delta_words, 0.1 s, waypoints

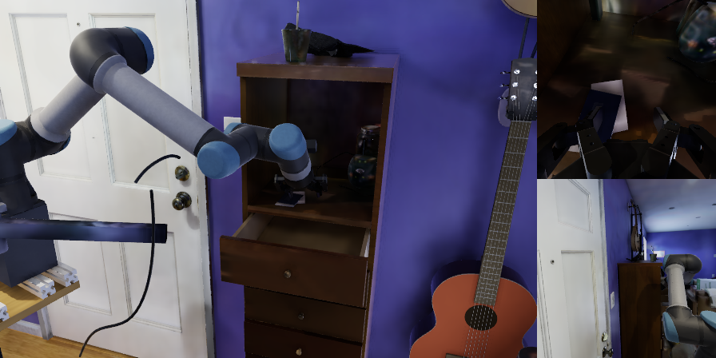R 101 449 1111, 21 71 67, 97 -9 -21, 68. Camera 493, 0 35 94, 100 0 0

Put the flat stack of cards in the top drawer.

R left 20 up 22 near 2 tipnear 4 cw 6 tipleft 4 open 1
